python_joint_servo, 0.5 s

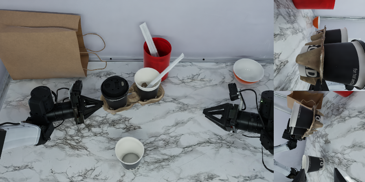R joints 9 105 55 21 -55 47, 414 -196 144, 37 89 -27, 20 -36 -91, 40. L joints -12 124 64 49 60 -83, 455 152 128, 31 -95 -11, 7 -9 99, 3. Camera 2 0 864, 57 3 -82, 3 -100 -2
right.servo_j([0.157, 1.837, 0.961, 0.365, -0.966, 0.819])
right.gripper.move(0.040)
left.servo_j([-0.205, 2.163, 1.110, 0.848, 1.039, -1.450])
left.gripper.move(0.003)

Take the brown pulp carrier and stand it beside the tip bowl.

right.servo_j([0.160, 2.109, 1.343, 0.045, -1.250, 0.806])
left.servo_j([-0.231, 2.251, 1.312, 0.655, 1.239, -1.336])
left.gripper.move(0.002)
